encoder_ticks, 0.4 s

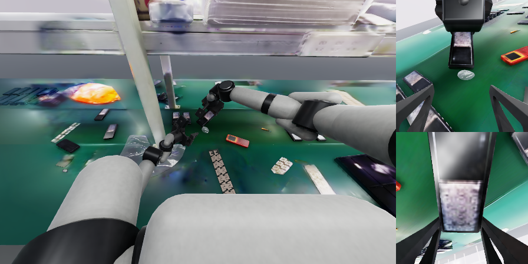R joints -57 14 -57 -73 -51 5 -74, 646 -28 130, 36 -12 -92, 68 71 18, 52. L joints 18 34 -5 -129 6 14 -29, 533 92 99, 72 -65 -25, -69 -70 -18, 80. Torso joints 600. Base. Camera 65 59 566, 69 0 -72, 0 -100 1
1405,2204,1401,1222,1467,2100,1209,52,2256,2431,1989,585,2118,2211,1718,80,600,0,0,2048

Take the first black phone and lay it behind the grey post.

1405,2203,1401,1222,1467,2100,1209,34,2193,2374,1926,651,2075,2217,1738,81,600,0,0,2048
